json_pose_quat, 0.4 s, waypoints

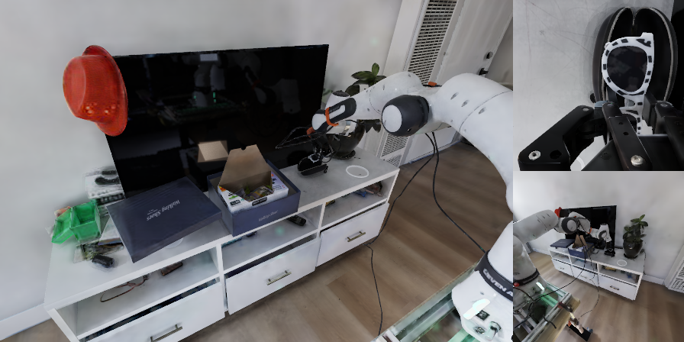R 809 -201 118, 24 -4 -97, 97 2 24, 27. Camera -36 621 743, 74 -40 -54, -47 -88 1
{"arm": {"position": [0.809, -0.201, 0.118], "rotation": [0.099, 0.698, 0.706, 0.071], "gripper": 0.027}}

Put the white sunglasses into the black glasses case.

{"arm": {"position": [0.818, -0.203, 0.117], "rotation": [0.104, 0.696, 0.706, 0.084], "gripper": 0.000}}
